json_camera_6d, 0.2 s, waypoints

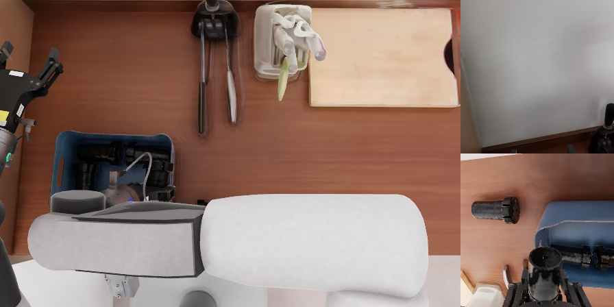R -139 65 690, 15 -10 98, -98 -10 14, 42. L -320 -159 593, 16 -91 38, 99 16 -2, 70. Camera 849, 0 -16 -99
{"right": {"position": [-0.139, 0.065, 0.690], "rotation": [-0.082, 0.990, 0.114, -0.985, -0.098, 0.143], "gripper": 0.042}, "left": {"position": [-0.320, -0.159, 0.593], "rotation": [0.041, -0.376, -0.926, 0.986, 0.164, -0.023], "gripper": 0.070}}

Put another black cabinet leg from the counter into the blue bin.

{"right": {"position": [-0.172, 0.063, 0.693], "rotation": [-0.055, 0.991, 0.122, -0.986, -0.073, 0.148], "gripper": 0.000}, "left": {"position": [-0.320, -0.159, 0.593], "rotation": [0.041, -0.376, -0.926, 0.986, 0.164, -0.023], "gripper": 0.070}}
